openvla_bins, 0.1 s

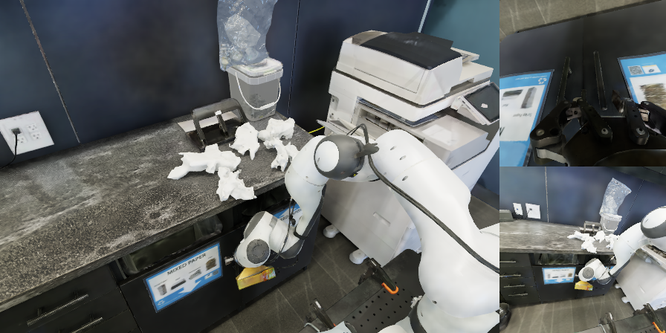R -43 358 1205, -19 33 92, -93 23 -28, 49. Camera 737, 1 -78 -62

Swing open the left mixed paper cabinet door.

127 129 131 128 128 129 132
